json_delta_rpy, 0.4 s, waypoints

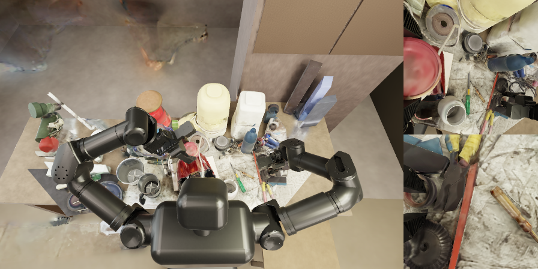R 354 -393 22, -1 1 -100, 95 31 0, 28. L 330 48 328, 21 -48 -85, -92 -39 -1, 77. Camera -88 2 1229, 49 0 -87, -1 -100 0

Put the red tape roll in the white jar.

{"right": {"position": {"x": 3.7, "y": 1.9, "z": -3.2}, "rotation": {"roll": -0.3, "pitch": -0.4, "yaw": -0.5}, "grip": 0.05}, "left": {"position": {"x": 0.0, "y": 0.1, "z": 0.0}, "grip": 0.63}}
